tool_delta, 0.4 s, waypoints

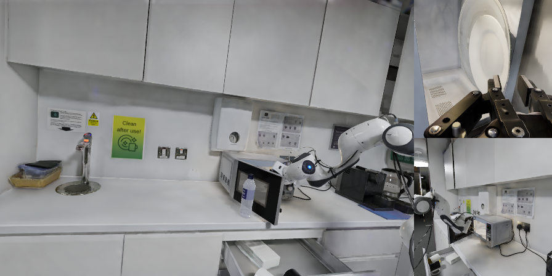R 402 357 1185, -29 54 79, 19 84 -50, 27. Camera 488, 1 10 99, 99 -12 0

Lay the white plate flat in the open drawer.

R495502500499499500500
